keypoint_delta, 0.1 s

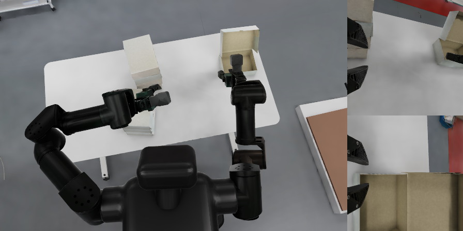R 247 1223 615, -9 74 67, 99 0 13, 35. L -76 1123 457, 37 76 53, 24 48 -85, 34. Camera 1320, -1 95 30, 100 1 0

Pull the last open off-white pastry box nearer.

R499527514504499500495499499 L500500500
